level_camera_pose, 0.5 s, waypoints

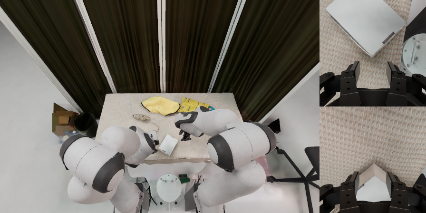R 133 1087 480, -33 94 -8, 22 -1 -98, 40. L -60 1086 401, 34 94 8, 23 0 -97, 40. Camera 1169, -2 82 56, 100 2 0
R533772370467594492522499402040 L485772350534594508523500403040

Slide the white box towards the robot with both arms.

R532773370466594492522500402040 L485773351533594508523500403040
